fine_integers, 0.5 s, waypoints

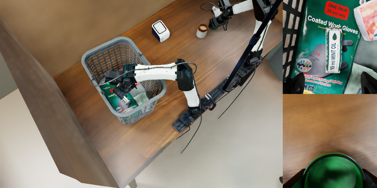R 386 -369 22, 43 -12 -90, -29 -96 0, 68. L 318 521 152, 28 3 -96, 11 -99 0, 64. Camera -178 797 1194, 36 -30 -89, -65 -76 -1
38591,-36884,2200,29667,-4340,6971,6819,31806,52074,15214,-30911,-1685,-4364,6376

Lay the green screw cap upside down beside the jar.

38594,-36876,2203,29664,-4337,6985,6408,31956,51844,14733,-31000,-1508,-4387,6274
